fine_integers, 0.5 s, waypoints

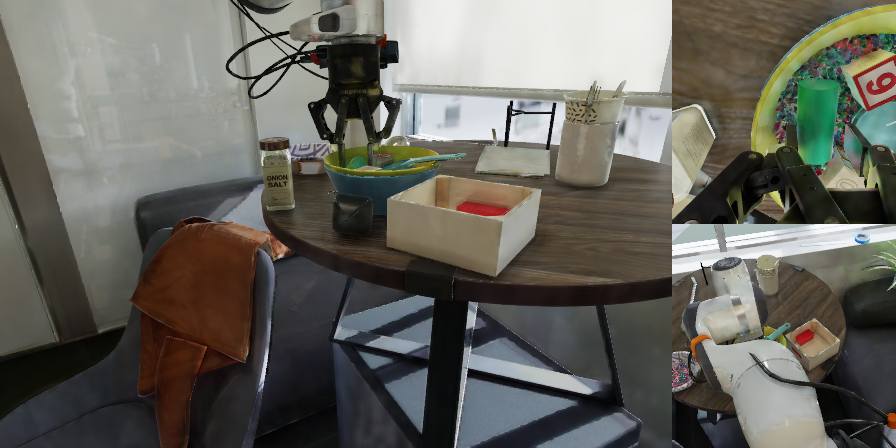R 593 -255 69, -8 -5 -100, 42 -91 1, 40. Camera 76 -607 215, 74 57 -37, 59 -80 -5
59330,-25542,6920,30338,6708,-1406,3969

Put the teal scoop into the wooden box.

59875,-29869,11528,28264,11852,-1638,3918
